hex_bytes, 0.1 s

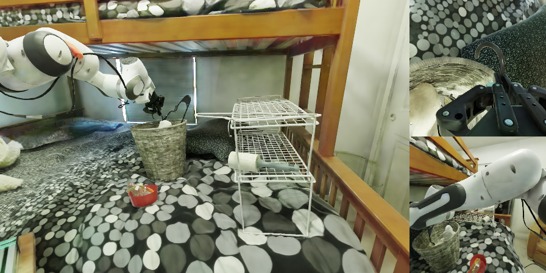R -254 223 1150, 17 77 62, 71 -53 46, 7. Camera 510, 0 30 95, 100 1 0

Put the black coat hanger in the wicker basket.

7F17F081D800800800FE5
